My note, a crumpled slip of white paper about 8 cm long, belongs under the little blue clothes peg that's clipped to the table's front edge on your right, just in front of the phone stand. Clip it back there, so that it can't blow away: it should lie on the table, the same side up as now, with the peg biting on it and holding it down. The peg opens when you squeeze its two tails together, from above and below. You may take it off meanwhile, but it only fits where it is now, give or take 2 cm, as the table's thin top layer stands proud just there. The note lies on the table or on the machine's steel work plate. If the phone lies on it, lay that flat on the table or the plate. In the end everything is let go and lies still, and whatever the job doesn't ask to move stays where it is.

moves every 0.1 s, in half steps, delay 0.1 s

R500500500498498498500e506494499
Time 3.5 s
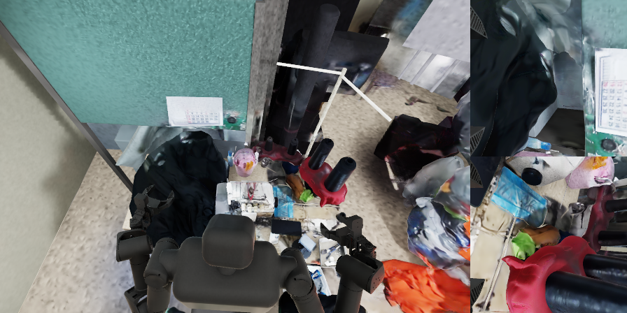C556 R608764340475559577595500530094e590768234 L417764381530526592595500469095e417787257

R503504504494496491500e519480495
R505510505487490482500e537460492
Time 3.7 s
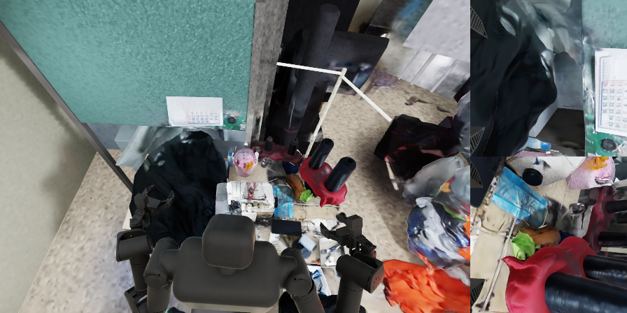C556 R609764340476560576595498531094e592766233 L417764381530526592595500469095e417787257

R502514510482482475500e556440493
R498520514477476469500e569422499
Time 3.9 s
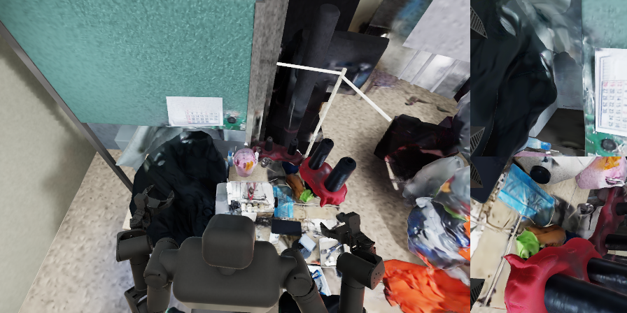C556 R609765341477567571592491537094e597760233 L417764381530526592595500469095e417787257

R491530520472472466500e577408509
R480540524470466465500e579398525
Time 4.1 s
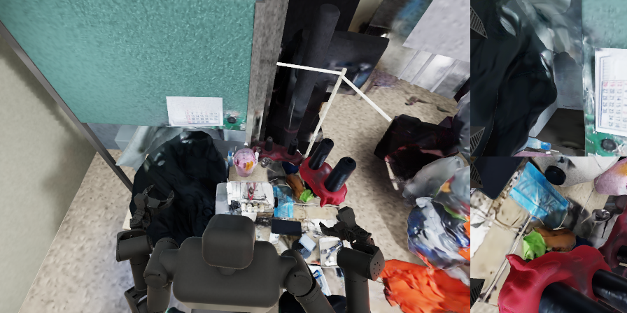C556 R608768343480576562587484547094e605751234 L417764381530526592595500469095e417787257

R466550526470458467500e578394544
R451564524468454469500e573398563
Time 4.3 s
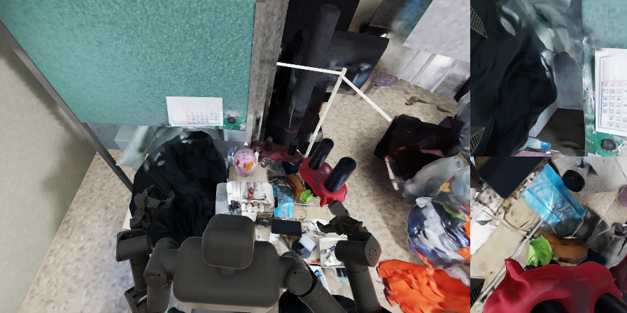C556 R605772347482584551576479561094e613741238 L417764381530526592595500469095e417787257

R438576519469450471500e567406582
R423584511470448477500e555420596
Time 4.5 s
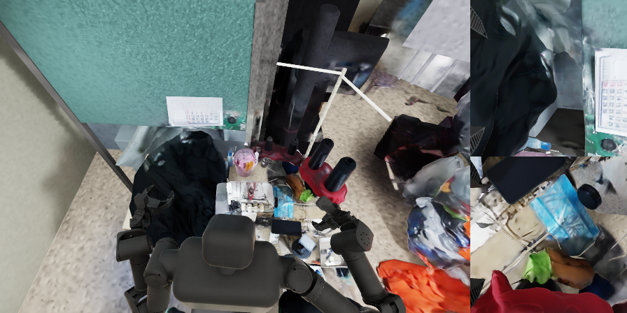C556 R599779349484591539561479576094e620731246 L417764381530526592595500469095e417787257

R413592500471448483500e544438606
R407592489472448489500e532458608
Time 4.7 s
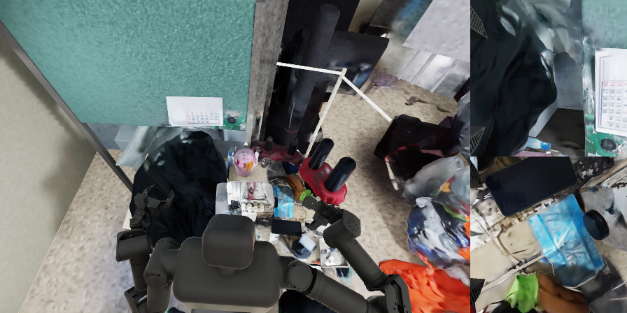C556 R590788350484595526545483588094e624725257 L417764381530526592595500469095e417787257

R407590477475452494500e520474604
R414580472479460497500e511488591
